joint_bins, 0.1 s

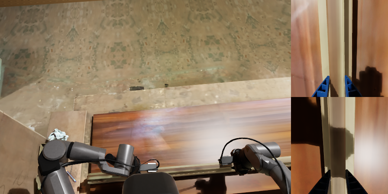R joints 61 -101 -40 -107 76 -61 2, 211 -477 126, -5 9 -99, 100 0 -5, 20. L joints -87 46 -83 -129 -100 -68 -104, 211 23 129, -5 -18 -98, -100 0 5, 20. Camera 78 -26 1253, 45 -2 -89, -8 -100 -2

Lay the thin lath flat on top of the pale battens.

128 126 130 128 128 130 128 0 129 127 127 129 127 128 128 0
